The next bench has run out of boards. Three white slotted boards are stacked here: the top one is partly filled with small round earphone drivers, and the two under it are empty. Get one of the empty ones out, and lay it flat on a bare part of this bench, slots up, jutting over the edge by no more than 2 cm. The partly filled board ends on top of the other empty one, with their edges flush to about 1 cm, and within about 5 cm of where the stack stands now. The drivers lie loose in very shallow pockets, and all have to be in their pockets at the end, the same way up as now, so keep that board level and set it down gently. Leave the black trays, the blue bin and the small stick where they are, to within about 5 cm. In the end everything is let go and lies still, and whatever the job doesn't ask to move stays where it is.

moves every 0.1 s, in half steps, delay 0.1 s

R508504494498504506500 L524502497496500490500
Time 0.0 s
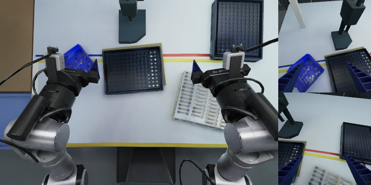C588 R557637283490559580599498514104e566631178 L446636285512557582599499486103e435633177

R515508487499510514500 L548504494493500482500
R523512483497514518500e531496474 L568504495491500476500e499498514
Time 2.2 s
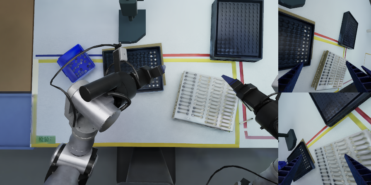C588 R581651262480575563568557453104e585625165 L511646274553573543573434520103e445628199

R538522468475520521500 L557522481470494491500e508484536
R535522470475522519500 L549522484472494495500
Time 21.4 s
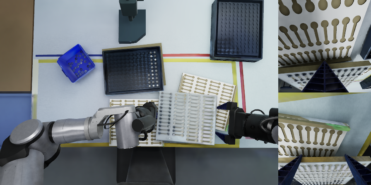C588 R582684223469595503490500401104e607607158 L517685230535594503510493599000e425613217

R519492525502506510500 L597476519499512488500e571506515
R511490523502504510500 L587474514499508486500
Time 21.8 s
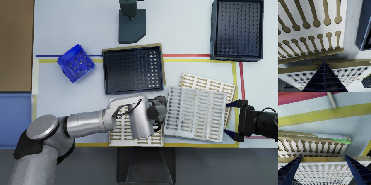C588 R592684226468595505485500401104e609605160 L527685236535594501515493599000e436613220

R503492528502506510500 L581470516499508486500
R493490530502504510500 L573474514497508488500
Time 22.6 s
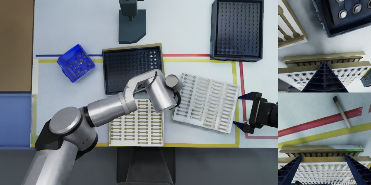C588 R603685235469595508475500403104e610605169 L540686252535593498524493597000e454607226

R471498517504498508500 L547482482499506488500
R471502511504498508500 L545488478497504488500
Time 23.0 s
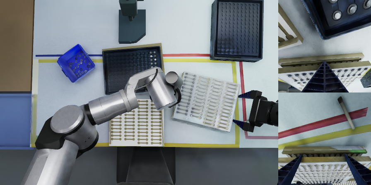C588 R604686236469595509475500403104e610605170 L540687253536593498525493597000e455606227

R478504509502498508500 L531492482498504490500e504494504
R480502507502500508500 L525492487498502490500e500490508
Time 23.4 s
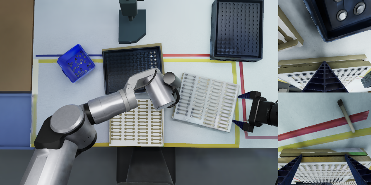C588 R604687236467594509475500403104e610606170 L541688252538593497525493597000e455605228

R490504504 L510494494498502494500
R492504502 L506496494
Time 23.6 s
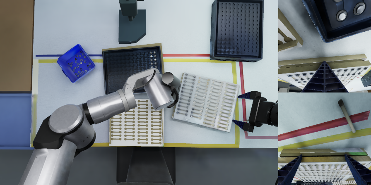C588 R604687236466594509475500403103e610606171 L541688252539592497525492597000e454605228

R496504502 L502496498
R500504500 L500496500
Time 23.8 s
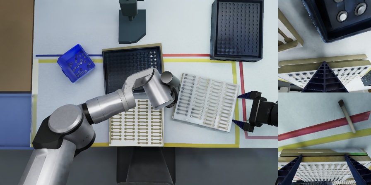C588 R605687236465593509475501403103e610606171 L540688252540592496525493596000e454605228

R502504500 L496498500
R502502500
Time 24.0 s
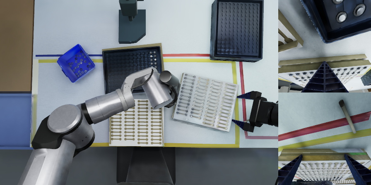C588 R605687236465593510475501403103e610606171 L540688252540592496525493596000e453605228

Le496490508
Le498490508
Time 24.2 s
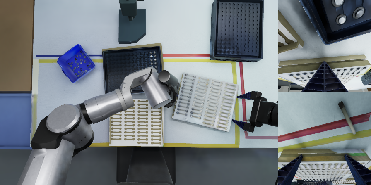C588 R605687236465593510475501403103e610606171 L540688252541591496525493596000e453605228

hold
hold
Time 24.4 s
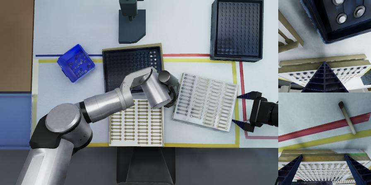C588 R605687236465593510475501403103e610606171 L540688252541591496526493596000e452604229

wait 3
R508496496 L492494502500498500540
R516492495 L484490505500498500540
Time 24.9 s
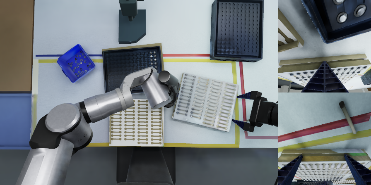C588 R605687236464593510475501403103e610606171 L540688252541591496525493597005e452604229

R520468495 L480470505500500500540
R522446495 L482448505500500500540
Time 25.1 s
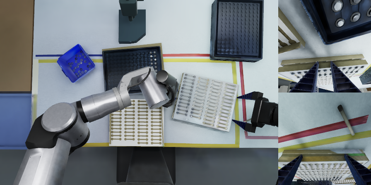C588 R606686235464593510475500403103e611605171 L538686253541591496525493597037e450603230

R520428497 L488426507502502498540
R516420495 L490416502500502498540
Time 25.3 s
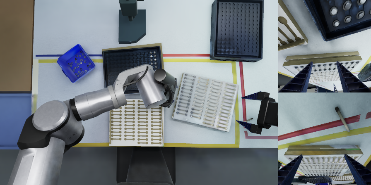C588 R608680235464593510475500403103e613602170 L535680254541591496524493597067e446601231

R514430497 L494428502500502500528
R512446497 L496444502502502500514
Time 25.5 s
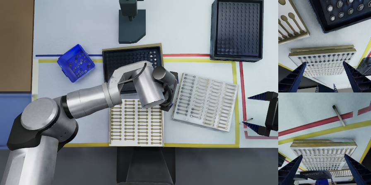C588 R610672235464593510475500403103e615599169 L534672254541591496525493597094e443598233

R504472498 L498470500
R502492498 L500490500
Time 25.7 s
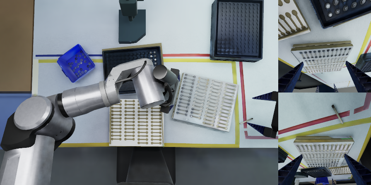C588 R611667234464593510475501403103e616597168 L534667254541591496525493596103e442595234

hold
hold
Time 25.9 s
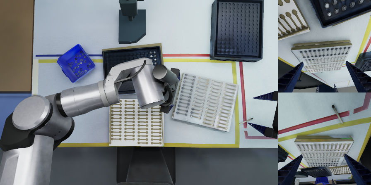C588 R611667234464593510475501403103e616597168 L534667254541591496525493596103e442595234

hold
hold
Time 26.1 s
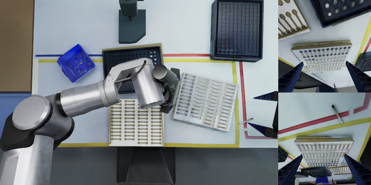C588 R611667234464593510475501403103e616597168 L534667254541591496525493596103e442595234

hold
hold
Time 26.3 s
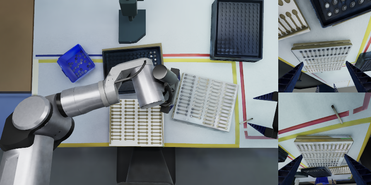C588 R611667234464593510475501403103e616597168 L534667254541591496525493596103e442595234

hold
hold
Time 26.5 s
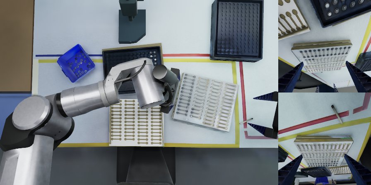C588 R611667234464593510475501403103e616597168 L534667254541591496525493596103e442595234

hold
hold
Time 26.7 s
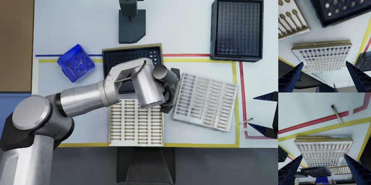C588 R611667234464593510475501403103e616597168 L534667254541591496525493596103e442595234

hold
hold
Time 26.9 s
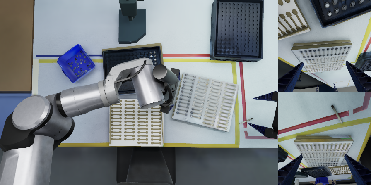C588 R611667234464593510475501403103e616597168 L534667254541591496525493596103e442595234

done
